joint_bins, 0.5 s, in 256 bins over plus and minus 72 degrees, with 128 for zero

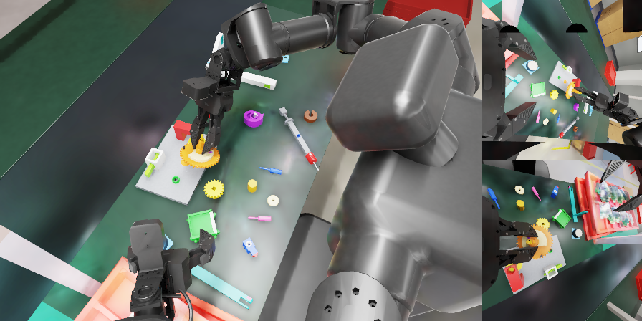R joints -53 -50 56 -117 -32 63 48, 438 -80 123, 4 50 -86, 98 -17 -5, 27. L joints -75 100 -85 -145 73 33 -10, 338 176 191, 41 -57 -71, -82 -57 0, 108. Camera 101 321 886, 25 -46 -85, -88 -47 0

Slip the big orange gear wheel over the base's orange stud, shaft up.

114 158 130 150 112 171 95 0 128 128 128 128 128 128 128 255
